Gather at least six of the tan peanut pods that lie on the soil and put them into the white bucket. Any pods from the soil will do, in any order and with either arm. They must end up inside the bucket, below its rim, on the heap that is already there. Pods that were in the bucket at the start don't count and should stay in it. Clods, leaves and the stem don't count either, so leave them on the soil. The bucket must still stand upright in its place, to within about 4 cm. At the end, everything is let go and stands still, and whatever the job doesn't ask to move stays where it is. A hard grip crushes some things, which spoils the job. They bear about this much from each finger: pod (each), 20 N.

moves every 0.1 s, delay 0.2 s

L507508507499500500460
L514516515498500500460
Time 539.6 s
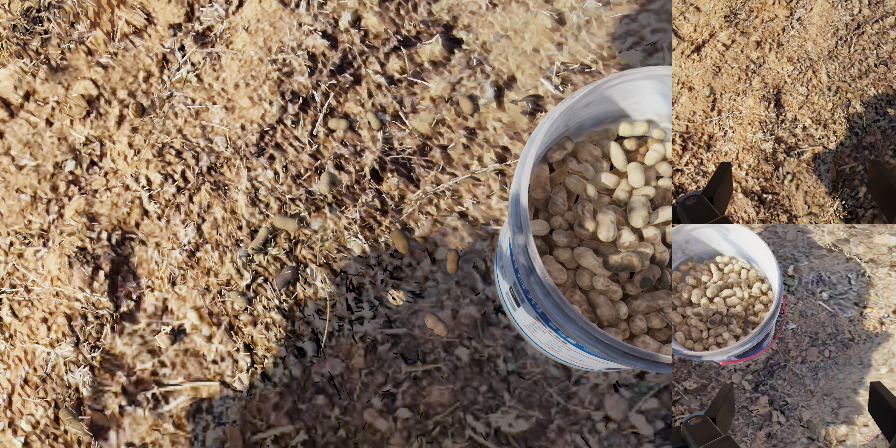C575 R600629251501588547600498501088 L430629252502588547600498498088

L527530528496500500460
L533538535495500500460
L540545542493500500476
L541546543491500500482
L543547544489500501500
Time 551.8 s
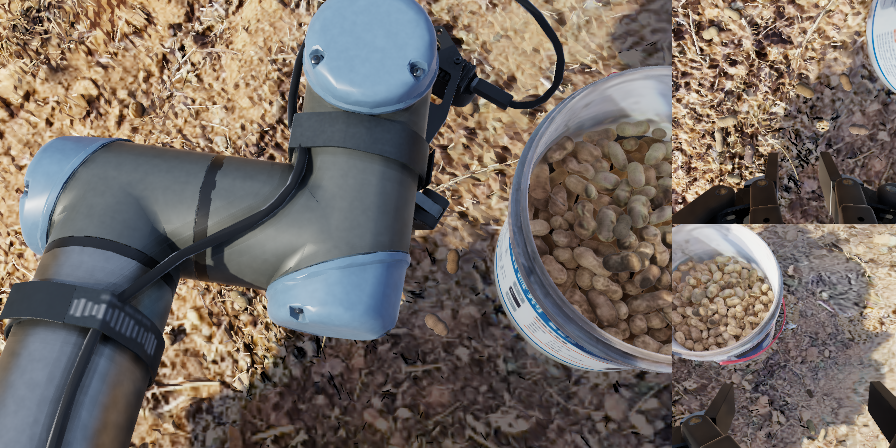C575 R600629251501588547600498501088 L498693303500600500584500447029

L458562505
L459560505500499500500
L460558504
L464549504
L469541503
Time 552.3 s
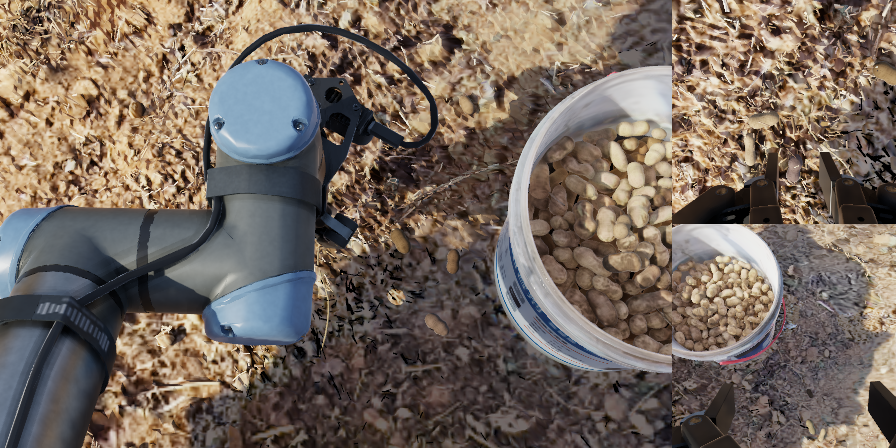C575 R600629251501588547600498501088 L480721305500600500585500448029

L478528502
L483521501
L491510500
L496505500
hold
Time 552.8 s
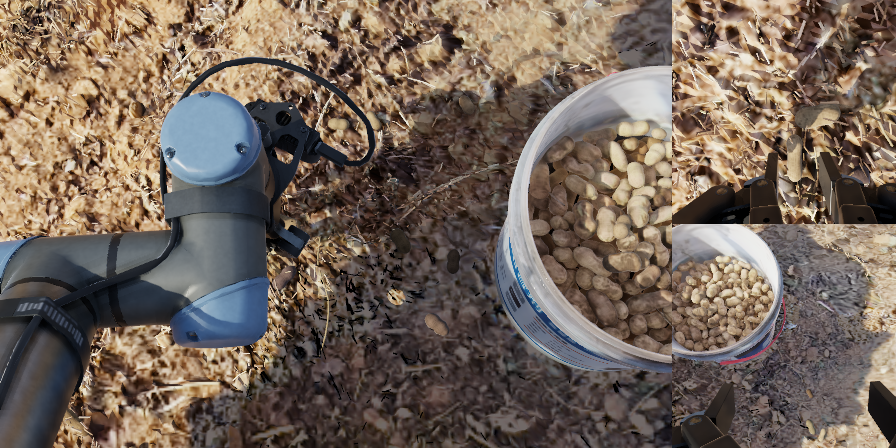C575 R600629251501588547600498501088 L468736306500600500585500448029

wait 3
L500503500
L501507500
L501508500
L500507500
L500505500
L500504500
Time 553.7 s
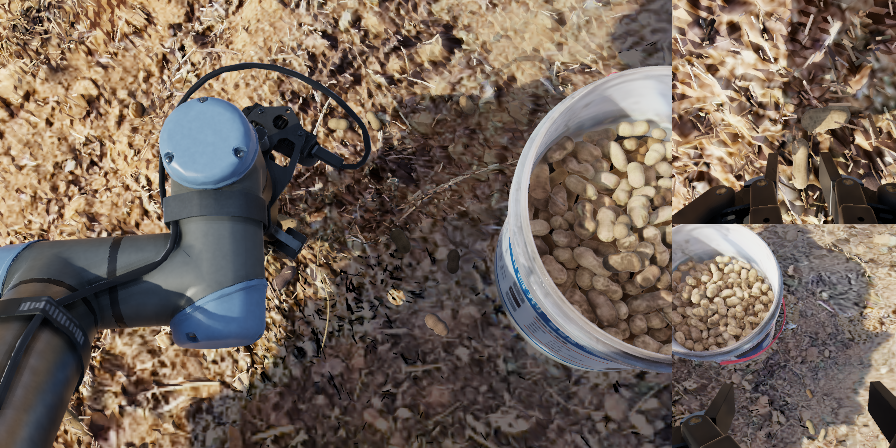C575 R600629251501588547600498501088 L468739307500600500585500448029

L500502499500499500482
L500501499500499500482
L500501499500500500482
hold
L500493500
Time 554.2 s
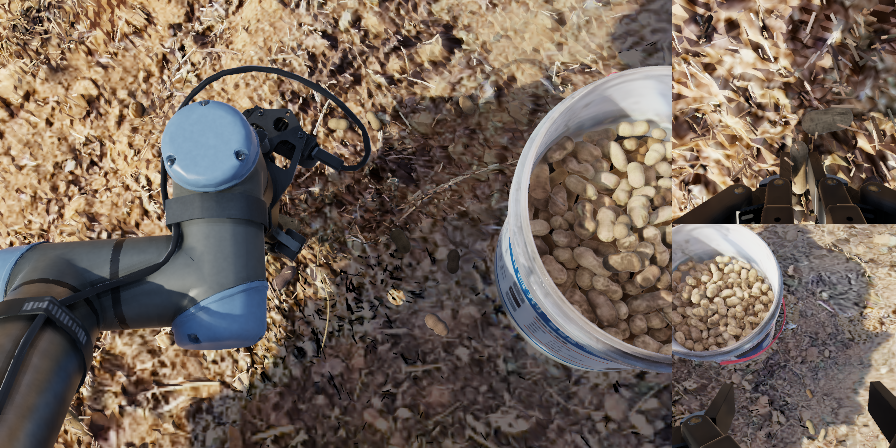C575 R600629251501588547600498501088 L468740306500600500586500449012

L500485500
L500474500
L500469501
L500478501
L500490501
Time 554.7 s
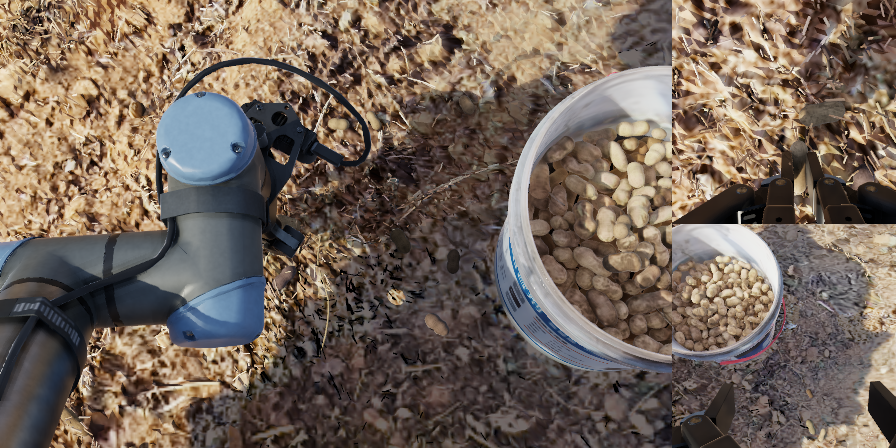C575 R600629251501588547600498501088 L468734306500600500585500448011

hold
hold
L505486500
L509474500
L519452499
L526441499
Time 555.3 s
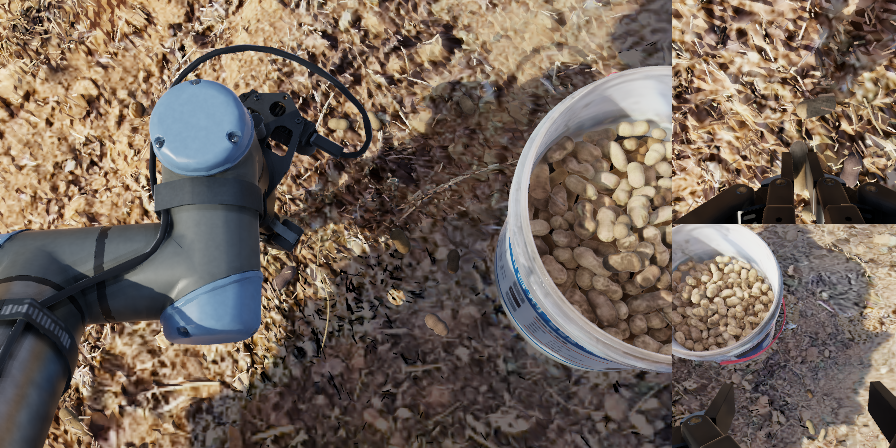C575 R600629251501588547600498501088 L469726306500600500586500448011

L536430499
L539431498
L544433498
L546435497
L552439498
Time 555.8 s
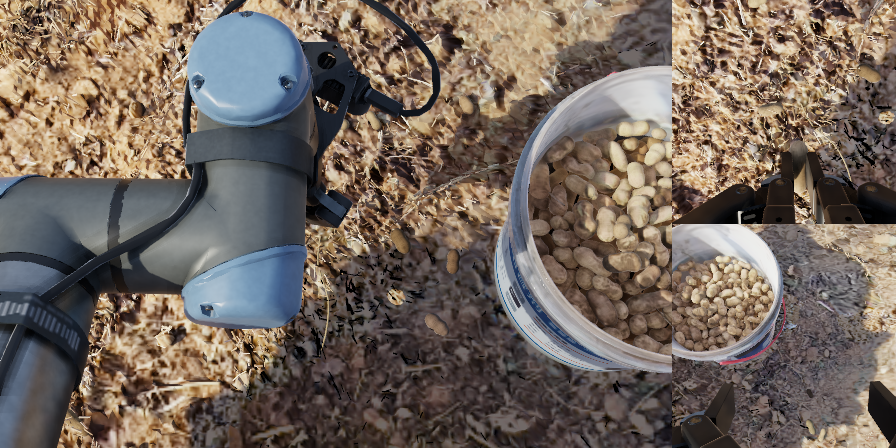C575 R600629251501588547600498501088 L483700306500600500586500448011

L555442497
L561449497
L564454496
L570465496
L573473496
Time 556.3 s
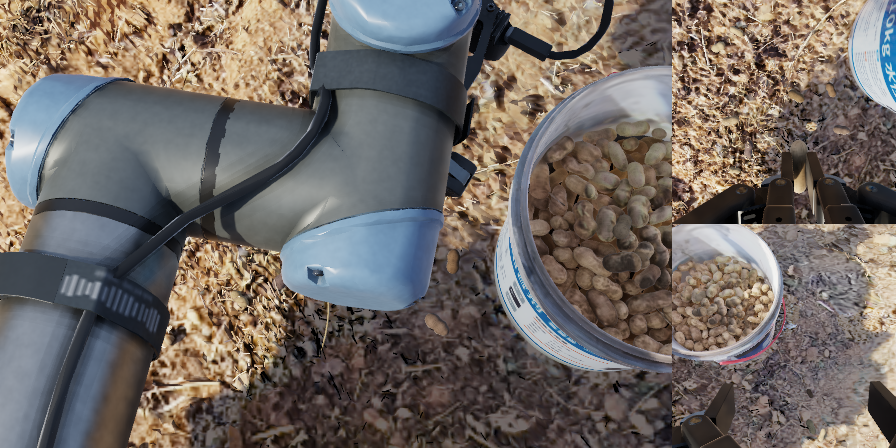C575 R600629251501588547600498501088 L508673304500600500586500448011

L577492496
L577505496
L572527496
L565539497
L549546498
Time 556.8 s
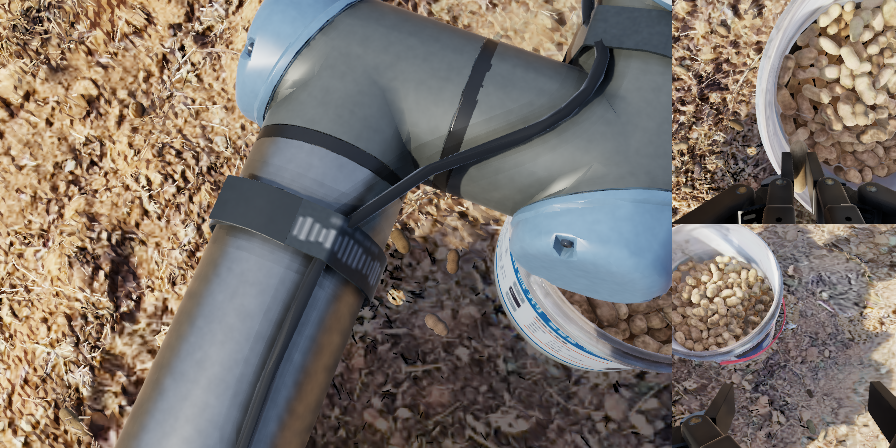C575 R600629251501588547600498501088 L542667302500600500586500448011

L537544499
L523534499
L516527498
L507514499
L503508499
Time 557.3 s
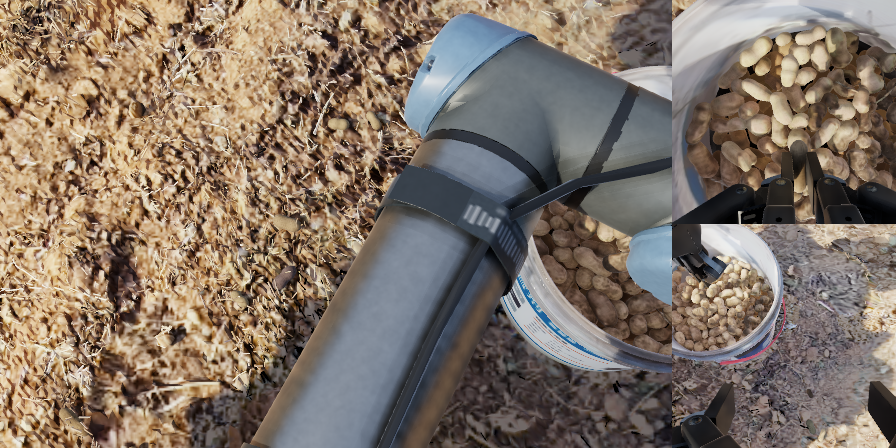C575 R600629251501588547600498501088 L561684301500600500586500448011

L500502500
hold
hold
L500500500500500500518
L500499500500500500518
L490491501500500500518
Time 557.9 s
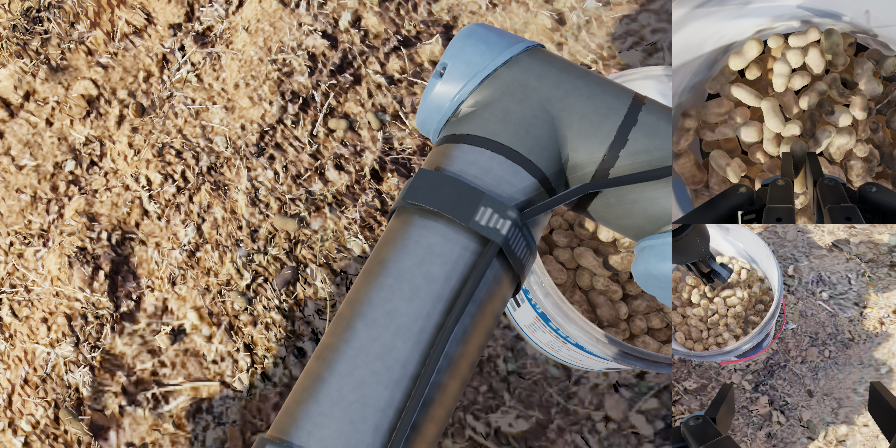C575 R600629251501588547600498501088 L562686301500600500586500448011

L481483501
L464469503500498500500
L455460503500496500500
L445453504500491500500
L442453503500487500500
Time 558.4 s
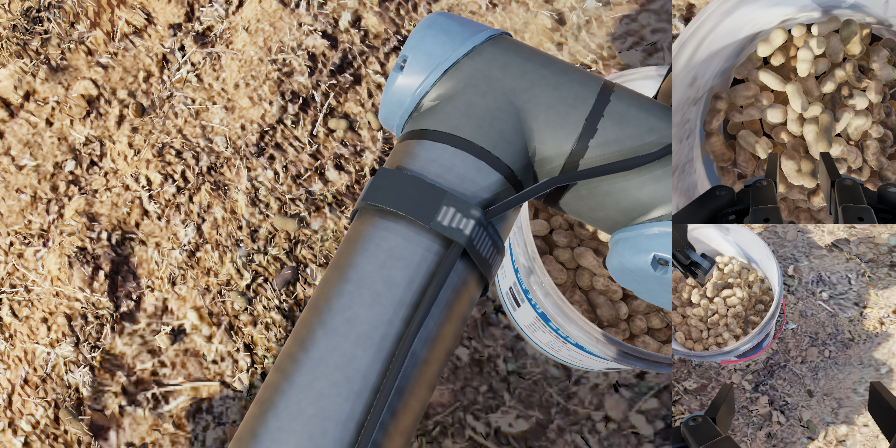C575 R600629251501588547600498501088 L554679302500600500586500449029

L438464503500481500500
L437475503500478500500
L443503503500474500500
L450523503500473500500
L462549502500472500500
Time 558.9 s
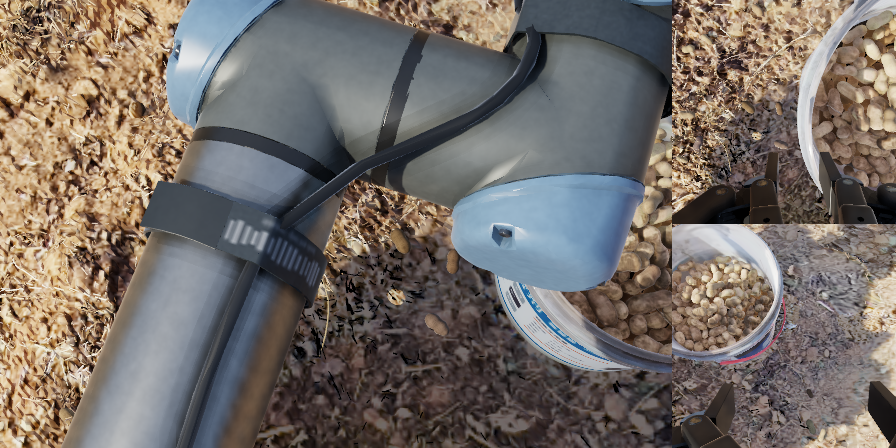C575 R600629251501588547600498501088 L527664304500600500596500473029

L469560502501472500500
L479570501500472500500
L483572501500473500500
L489574500500476500500
L492575500500479500500
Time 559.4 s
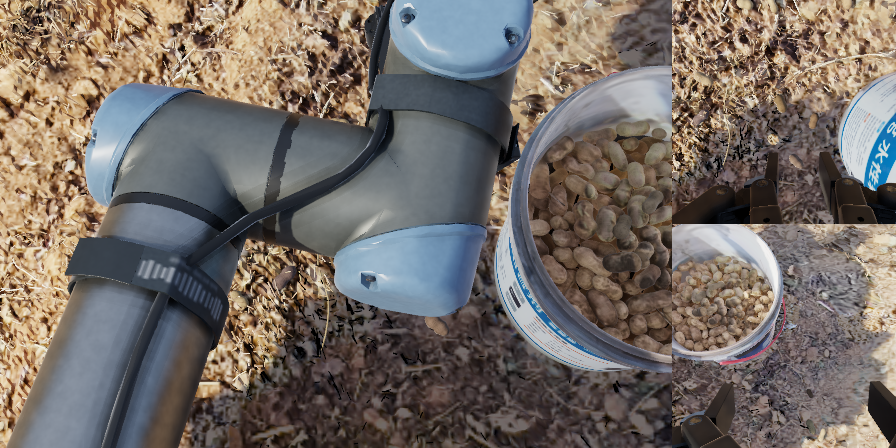C575 R600629251501588547600498501088 L511691305500600500598500521029

L495573500500483500500
L496571500500487500500
L497559499500493500500
L498549500500497500500
L498535500
